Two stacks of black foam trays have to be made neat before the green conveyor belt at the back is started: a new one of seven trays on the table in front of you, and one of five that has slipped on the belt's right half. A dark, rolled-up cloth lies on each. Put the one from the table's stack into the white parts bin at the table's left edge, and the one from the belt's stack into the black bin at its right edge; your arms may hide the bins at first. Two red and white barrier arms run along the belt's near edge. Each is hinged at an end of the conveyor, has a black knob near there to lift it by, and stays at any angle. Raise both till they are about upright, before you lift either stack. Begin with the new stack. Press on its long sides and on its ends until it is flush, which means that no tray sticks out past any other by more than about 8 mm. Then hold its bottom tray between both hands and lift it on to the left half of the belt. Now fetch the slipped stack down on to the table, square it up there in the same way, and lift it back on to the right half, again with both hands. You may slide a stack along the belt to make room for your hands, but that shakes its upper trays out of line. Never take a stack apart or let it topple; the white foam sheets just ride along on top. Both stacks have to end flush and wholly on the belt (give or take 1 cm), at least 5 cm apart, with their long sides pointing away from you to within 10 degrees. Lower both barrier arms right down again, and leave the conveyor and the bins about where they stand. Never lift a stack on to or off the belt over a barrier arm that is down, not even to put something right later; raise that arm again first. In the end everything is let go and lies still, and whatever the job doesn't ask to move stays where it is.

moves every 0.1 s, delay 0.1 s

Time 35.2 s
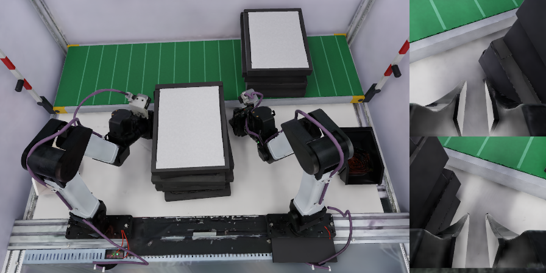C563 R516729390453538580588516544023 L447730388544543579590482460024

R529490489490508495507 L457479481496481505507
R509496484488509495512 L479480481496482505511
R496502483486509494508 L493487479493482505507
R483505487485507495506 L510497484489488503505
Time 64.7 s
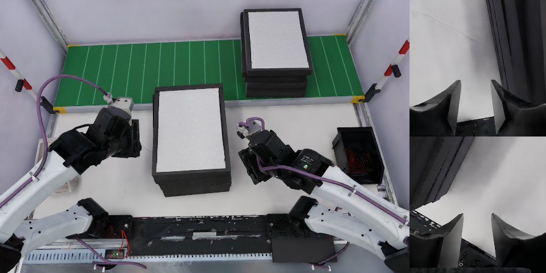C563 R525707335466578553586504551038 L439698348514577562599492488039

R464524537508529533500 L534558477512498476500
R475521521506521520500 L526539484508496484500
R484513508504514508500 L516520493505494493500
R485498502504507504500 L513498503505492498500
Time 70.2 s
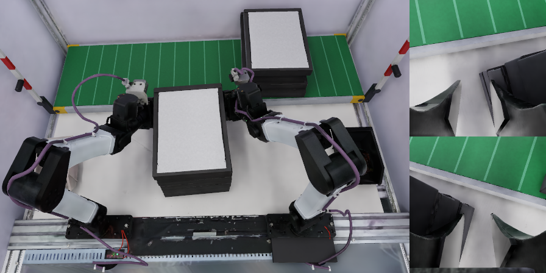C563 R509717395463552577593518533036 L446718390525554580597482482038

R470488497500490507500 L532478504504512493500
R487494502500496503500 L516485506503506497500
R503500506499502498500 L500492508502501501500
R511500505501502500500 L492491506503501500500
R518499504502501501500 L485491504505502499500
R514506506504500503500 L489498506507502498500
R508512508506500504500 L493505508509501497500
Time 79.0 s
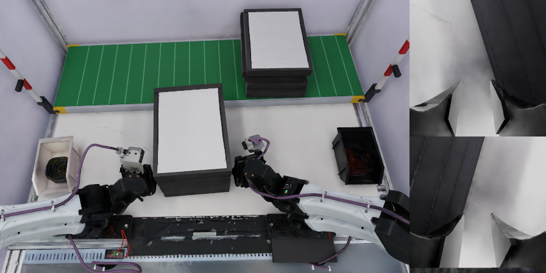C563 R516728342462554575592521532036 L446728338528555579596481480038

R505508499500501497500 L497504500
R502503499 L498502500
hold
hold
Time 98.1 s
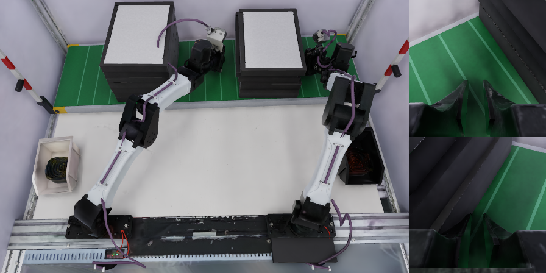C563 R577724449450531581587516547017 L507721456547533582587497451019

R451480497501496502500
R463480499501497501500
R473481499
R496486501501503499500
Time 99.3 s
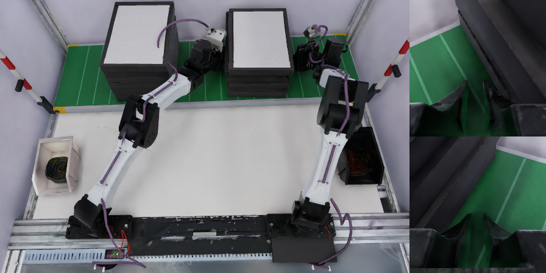C563 R573723453454533582589511545017 L507721456547533582587497451019

R507499502499502497500
R506496503500502498500
R506495504501502498500
R506494505
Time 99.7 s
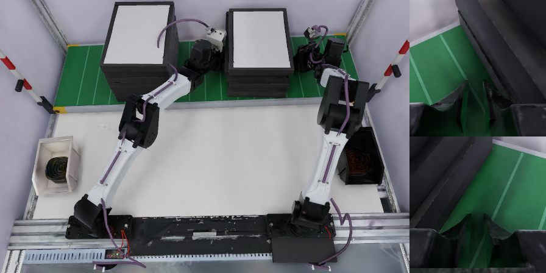C563 R574725453455536582589511544017 L507721456547533582587497451019

R505494504
R504496503
R502499501
hold
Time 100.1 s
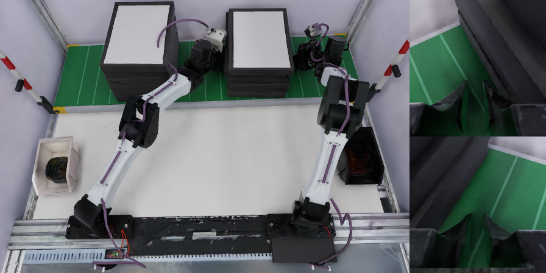C563 R575723454456535583590509543017 L507721456547533582587497451019

hold
hold
hold
R498499501500501500520 L500500501499502500519
R497499502500502500520 L499501502499503500519
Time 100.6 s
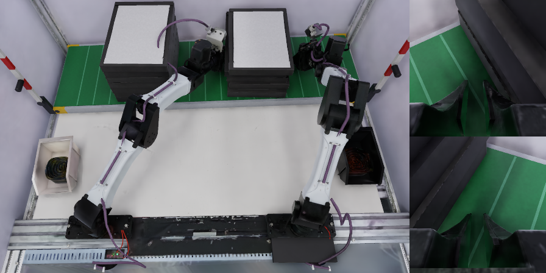C563 R576723454457536583590509543020 L507721456547533582587497451022

R495499502500502500533 L497501503499503500531
R492499501500501500520 L494504504499502500519
R493499501500501501514 L492505504498502501513
R493498500 L496506502
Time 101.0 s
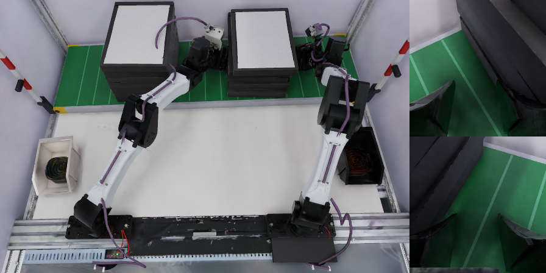C563 R577724454459536584591508541055 L507720457549531581586496450055

R492498500 L496504501
R492498500 L496504501
R492498500 L496504500
R491498500 L496504500
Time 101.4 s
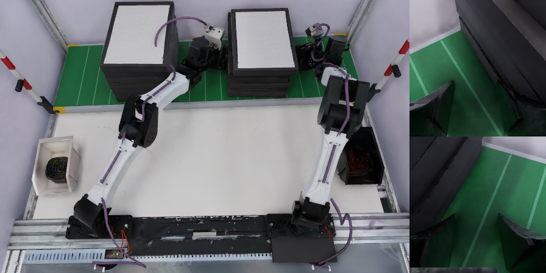C563 R577724454459536584591508541055 L507720458550531581586496448056

R492498500 L496504500
R493498500 L496503501
R496499499 L496502501
L496500502
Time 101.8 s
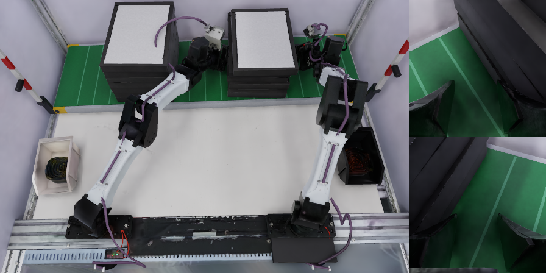C563 R575724455458536583591510541055 L507721457551533580585496448056

R502497500 L497500502
R502496500 L498500501
R502496500
R502496500
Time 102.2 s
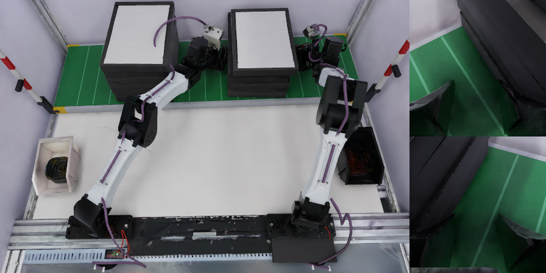C563 R574724454458536583591510541055 L506721458550533580585496448056

R501496500
R501496500
R502496500
R501497500
R500496500501500500518 L502500500500499500518
R498496500501499500518 L503500499500500500518
R488496498500496502513 L515496494501503498513
R477496495500492504500 L529493487501508496500
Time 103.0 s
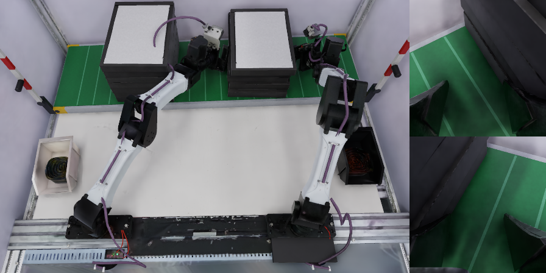C563 R575724455459536584591509540072 L505721458549533580586496449073

R463495493499487506500 L544486478502513493500
R449493491499483508500 L558480469503517491500
R452488491500483507500 L557474469504516491500
R454483491500484507500 L556467470505515491500
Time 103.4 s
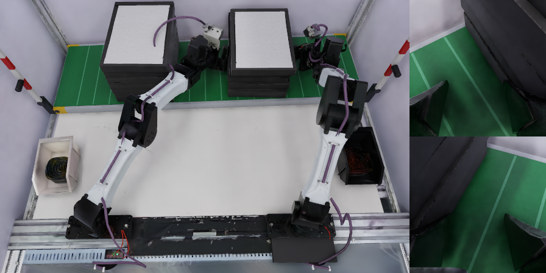C563 R575724455459536584591509540073 L505721458549533580586496449073

R455476489500484507500 L555460469505515491500
R456470488500485506500 L554453468505514490500
R456463483501484506500 L554444463506514490500
R457456480503484506500 L553436459508514489500
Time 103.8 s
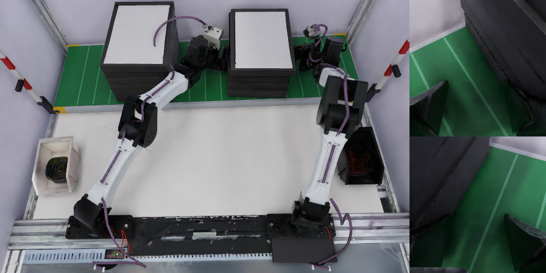C563 R575724453459537583591510541072 L505721458550533580586496449073

R456456473505483506500 L550432449509513488500
R457459467506482505500 L548429443511513487500
R454468457506482505500 L543429436512512486500
R453473452506481506500 L538429433513511485500
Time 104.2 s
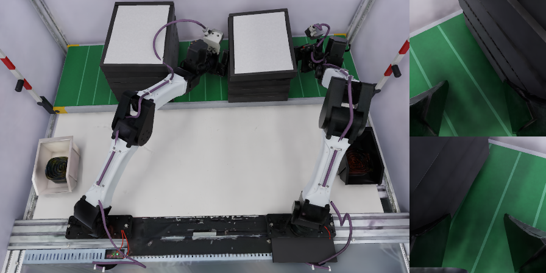C563 R574718446459538583591510541072 L505721450550536579585496448073

R447476444507480506500 L529431428514510485500
R444476440507480506500 L521431426514509484500
R439476434507480506500 L513432422514509484500
R436476432507480506500 L506433421514508483500
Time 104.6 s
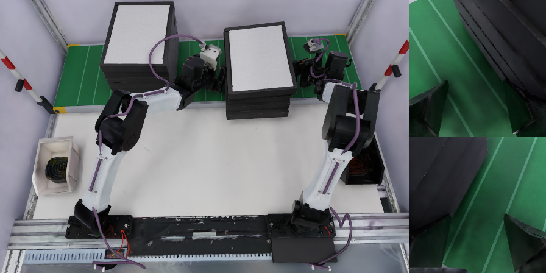C563 R570718428458539582590510542072 L501720430550538578585498447073

R432477430507481506500 L496435421513507483500
R428481429506481506500 L489439423513506483500
R426484429505482506500 L483443425512506484500
R427487431504484506500 L479448427511505484500
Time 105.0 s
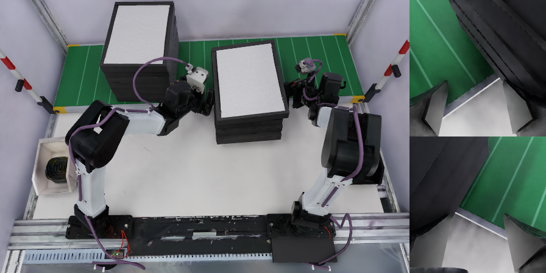C563 R558716405453538580588509547072 L489718406550538578584499446073

R430488436503487506500 L478454429509506485500
R433490439502490506500 L478459431508506486500
R437489446501491506500 L480463437507507486500
R441489451501492506500 L481467441506507487500
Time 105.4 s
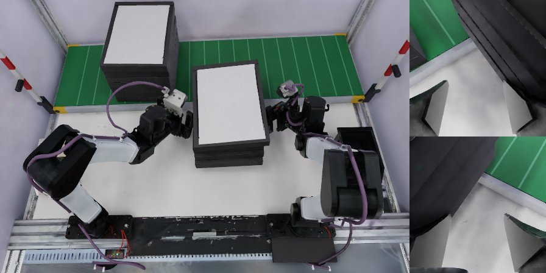C563 R541714384447536577584507554072 L472716384548537579585500448073

R446488460501492506500 L488468450507507486500
R450491463500492506500 L492470456506508487500
R457496471500492507500 L501472467507509486500
R462498476500491507500 L509474475507509485500
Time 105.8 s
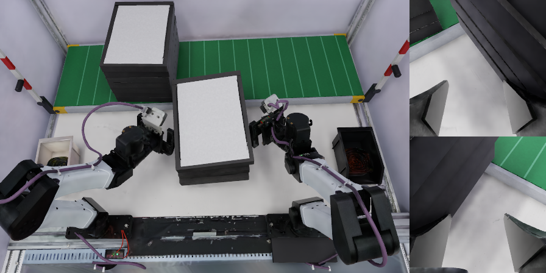C563 R528710373445531577582503557072 L460713370547534581586501449073

R469503485501490508500 L518478485508510485500
R472501492503489508500 L524480492509510484500
R475501498505490509500 L528480497511510482500
R475502501506490508500 L529483499511510482500
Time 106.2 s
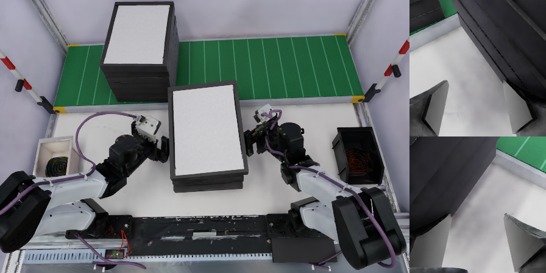C563 R525715368444533576582504558072 L457715366547533582586501450073

R475504500507490509500 L530484499511510482500
R475504500507490509500 L530483499512510482500
R476504499506490508500 L529484499511510483500
R477504499505490508500 L528486498510510484500
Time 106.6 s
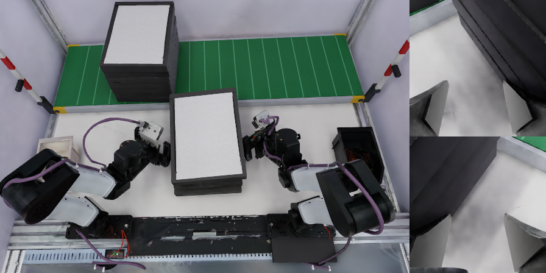C563 R525725367445535575581505558072 L456725366547535581586501450073

R479502499504491507500 L526486497508510486500
R480503497502491506500 L524488495506509487500
R485500498502494504500 L518490495504507491500
R489500498501496502500 L511496494501504495500
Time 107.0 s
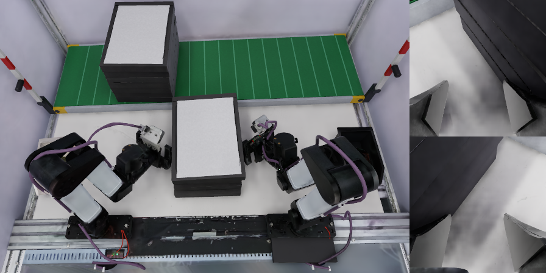C563 R525731367445537575582506557072 L457730366547534582586501450073

R496501500500499500493 L502502494498501499493
R503505501499502498493 L493509494496498502493
R501500502500501499479 L495503494497499501478
R500495502500500500483 L497498495498499500483
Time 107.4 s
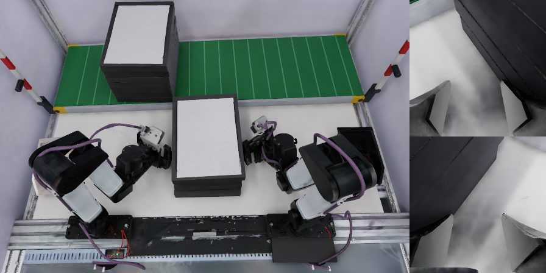C563 R525732367446537575582505557064 L457730366547533582586501450064

R499495502500500500488 L500496494499500499488
L500497495
R500506500497500499500 L498502495
R500509499496500499500 L498504494
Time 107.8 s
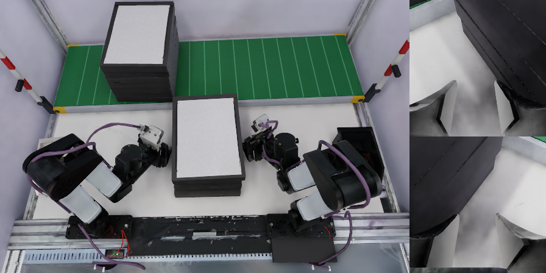C563 R525728368445533577582504557050 L457728366547532582587501450050

R500509499496500499500 L498503494
R500508499496500499500 L499503494
R500506500 L498502495
R499502502 L499502496
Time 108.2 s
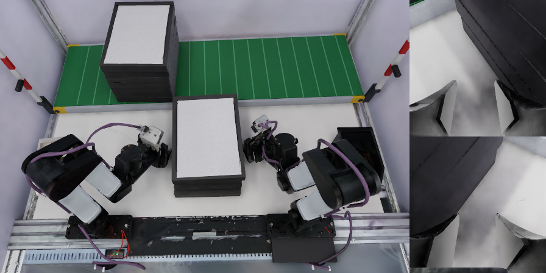C563 R525730367446537576582505557050 L456729365547533582587501450050

R499499503 L500501497
R499498502
hold
hold
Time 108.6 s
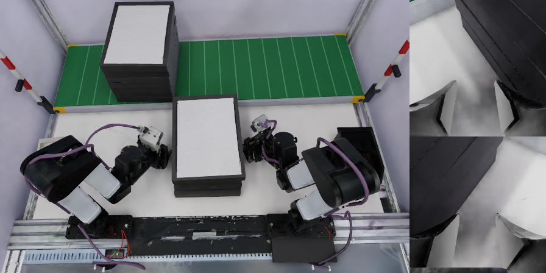C563 R525731367446538575582506557050 L456729365547534582587500450050

R499498501
R499498501
R499498501
R499498501
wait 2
R508500506496502501500 L487510491486506501500
R516501512491504502500 L474520481473511502500
R522496521489506503500 L466511479469511500500
R523491524489507505500 L470505475469512499500
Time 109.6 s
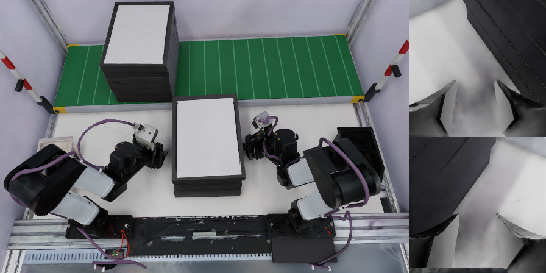C563 R527730371448539576584508553050 L450729364547540578587494450050

R518492520488504506500 L486501463469517500500
R515494516486503507500 L493497455470519501500
R511495514484501508500 L501494442471523504500
R508494513484500510500 L505491433472525506500
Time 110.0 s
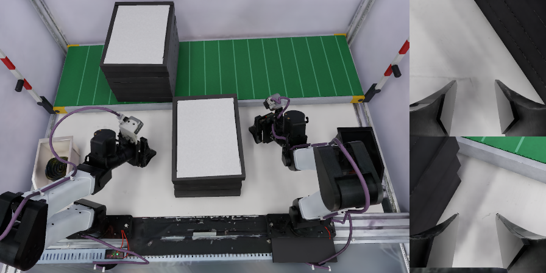C563 R534724382453541578588515545050 L443725359554554565582482446050

R503495513483499511500 L508489424474529510500
R501500511481498512500 L509487419476532513500
R498504510479497512500 L508487414480537516500
R497503509479497512500 L503486414484539519500
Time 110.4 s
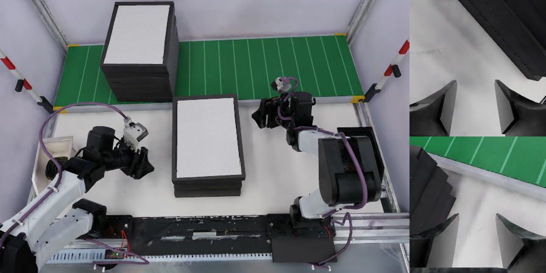C563 R536718390451544575587527541050 L446719342561568540569478431050

R495503509479497513500 L495487418489541520500
R494502509479497513500 L489487425495542522500
R493503508479497513500 L484489437502543521500
R493504508479497513500 L482490446507544520500
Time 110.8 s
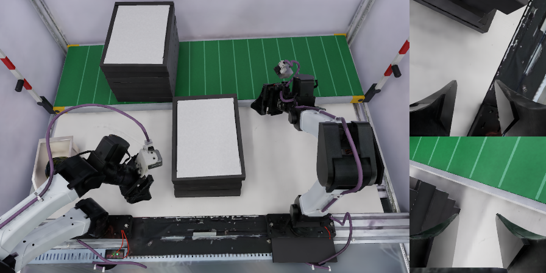C563 R536716398446549568583541537050 L449715318559580508537482409050

R493504507480497513504 L485492459513544516505
R493504507480497513500 L489492468517544513505
R493504506480498513506 L500494478521544506506
R493503506480498512500 L510495484523543500500
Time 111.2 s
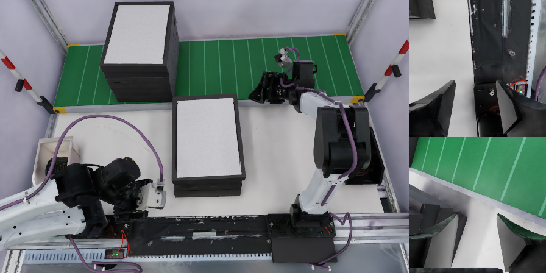C563 R534714405440553560579554531053 L447713303548588492491496401055

R493503506480498512506 L526494488526542491505
R493503506479498512500 L542493488527542483500
R491504505479498512506 L556494488527541475505
R489504504478497512500 L563498487527539471500
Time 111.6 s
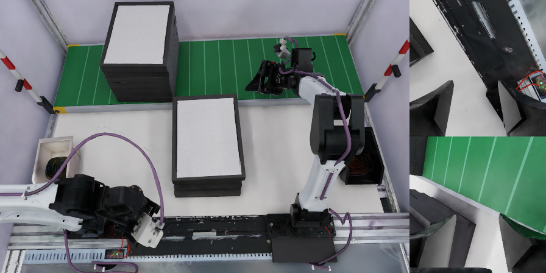C563 R532713412436555553574564523059 L453712295550586490448520417060

R484505501477497511506 L568496489528535466506
R479505500476496511500 L572491490529533462505
R469505496474495510507 L572488498531530463507
R458505492473493510505 L571485506533527464505
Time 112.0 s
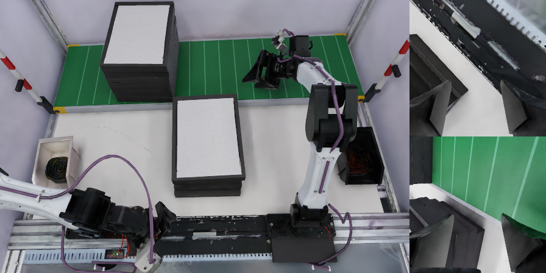C563 R530713417432557546569571514065 L466716291565575489433549445066

R444506484471491508510 L565490517534523474509
R437506477470490507507 L559495526534520483507
R432505469470489503511 L552503534528516499510
R430504464471489501506 L545511535523514511506
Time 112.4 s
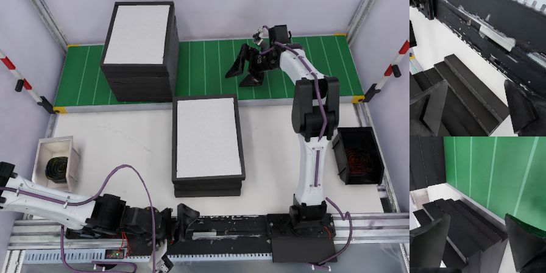C563 R513712419426562528565576504076 L482721296575566495434573483077

R435504462475490498505 L544508531514511519500
R441506463479491496500 L544503525508509521500
R458511468484493496500 L538507519503506519500
R471515475488495496500 L528513514499503517500
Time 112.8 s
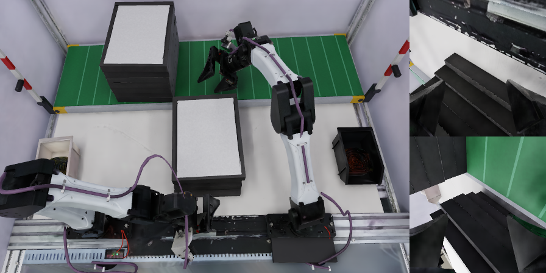C563 R490711412424565509565576501081 L495725307562579502421562498082

R489516483490498496500 L513514507498503512500
R499514490492500497500 L505509503497503508500
R504510495494501498500 L501503500498503504500
R505508495494500499500 L502501500498502503500
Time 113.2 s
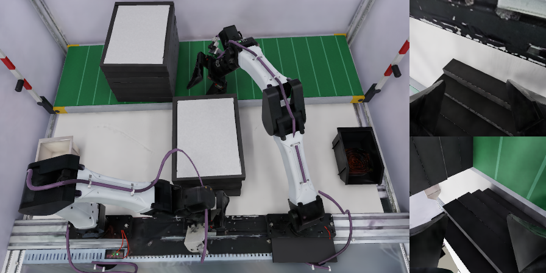C563 R483713407426567503567574500081 L499728309553585502415553499082

R505508495495500499500 L504499500498502502500
R505508495495500499500 L505499500
R505508496495500499500 L504499500
R504507497496500499500 L502502500
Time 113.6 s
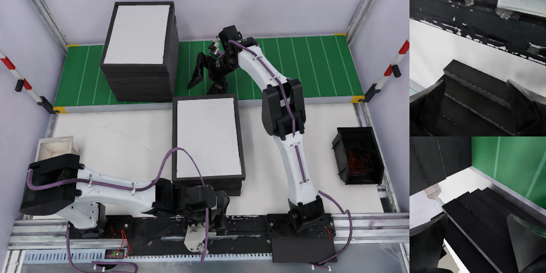C563 R483713407426568502568574498081 L500728309552586501414552499082

R503505498 L499503499
R502501499
R500496500
R499495501 L501498501
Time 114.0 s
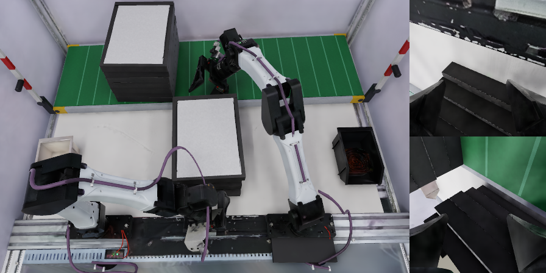C563 R484716406428569499569572495081 L500729309550586499414550500082

R499495501 L501498501
R499495501
R499496500
R499496500
R499497500
R499497500
R499496500
R497500498504500502500 L501500507500501499500
R495504496508500504500 L501501514500502499500
R496505486506500503500 L501499520
R497497480504500502500 L501498521
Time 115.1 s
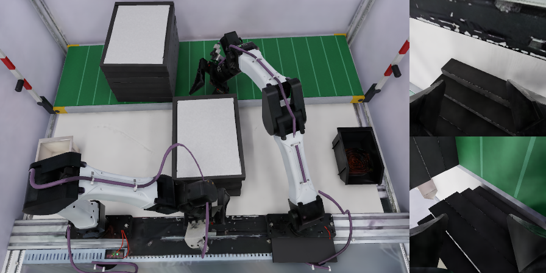C563 R485718405427569500569573495081 L500729311551586499414551499082

R497487481502501502500 L503498517501501500500
R496485477498500501500 L503498519503500500500
R494488463487499501500 L503494529509495499500
R492490451477497500500 L501491538514491498500
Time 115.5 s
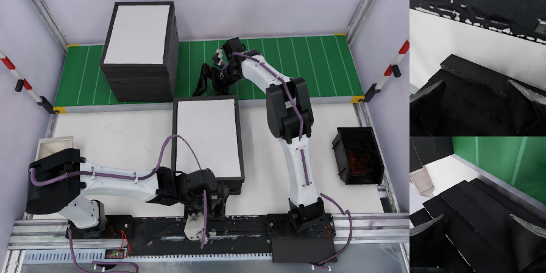C563 R486719400427568501568573497081 L500728315551586496414551499082

R490492443472496500500 L500488544518488498500
R487491436468495500500 L500485551521486497500
R488493448474495500500 L500484558522485497500
R488494461479496500500 L500483564523484496500
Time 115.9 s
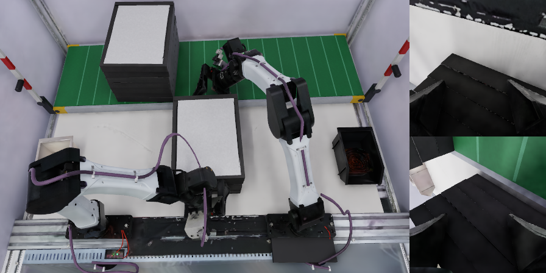C563 R486719399427568501568573497082 L500728316551586497414551499082

R488495463480497500500 L500485559520485496500
R488500462479498499500 L502487550516487496500
R492507479487499499500 L502496518505494498500
R496508500497502498500 L501504490495500500500
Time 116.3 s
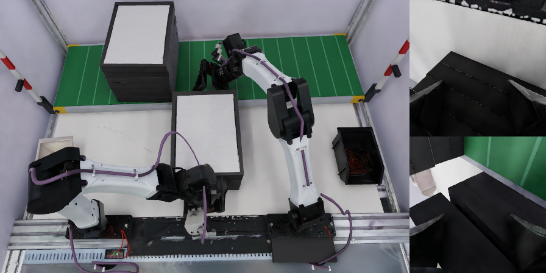C563 R486715402426567504567574501082 L499728320550586501414550499082

R496505508495501498500 L499502480496500501500
R497503516493501498500 L497500471498500502500
R497504514493501498500 L477490474499500501500
R500510504492501498500 L456480482501500499500
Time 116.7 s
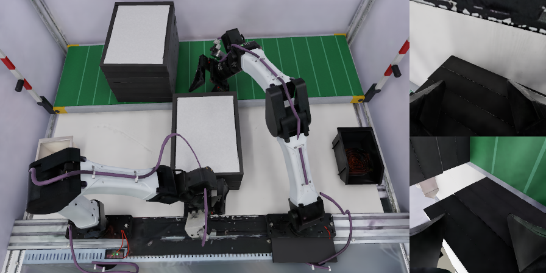C563 R484713406425566505567575502082 L500728316550587498413550499082

R502514491491501498500 L456481496
R502513492492501498500 L466492501
R501512495494501499500 L482509502500498504500
R501512495494501499500 L484521500500498508500
